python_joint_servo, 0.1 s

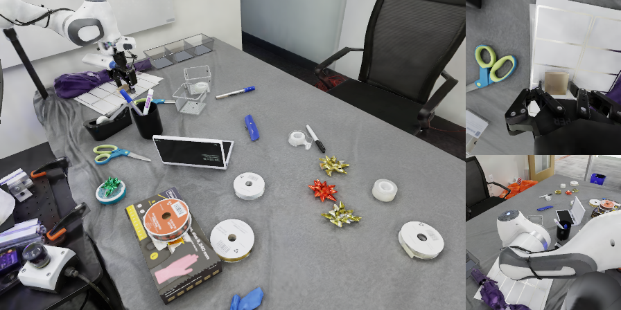R joints -93 -71 122 -90 69 121 -18, 509 447 12, 0 0 -100, -41 91 0, 70. Camera 270 -721 611, 39 63 -67, 82 -57 -6
arm.servo_j([-1.628, -1.248, 2.136, -1.575, 1.199, 2.118, -0.312])
arm.gripper.move(0.070)

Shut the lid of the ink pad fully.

arm.servo_j([-1.620, -1.239, 2.126, -1.584, 1.191, 2.109, -0.312])
